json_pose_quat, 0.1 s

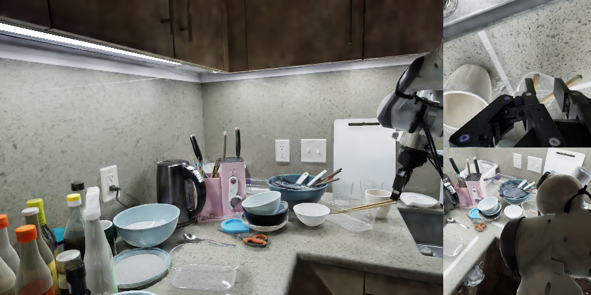R 521 -501 131, 25 7 -97, -18 98 2, 29. Camera 171 472 448, 79 -60 -15, -61 -79 -5
{"arm": {"position": [0.521, -0.501, 0.131], "rotation": [0.127, -0.087, 0.988, 0.022], "gripper": 0.029}}

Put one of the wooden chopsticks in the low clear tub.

{"arm": {"position": [0.528, -0.504, 0.118], "rotation": [0.130, -0.092, 0.987, 0.014], "gripper": 0.028}}
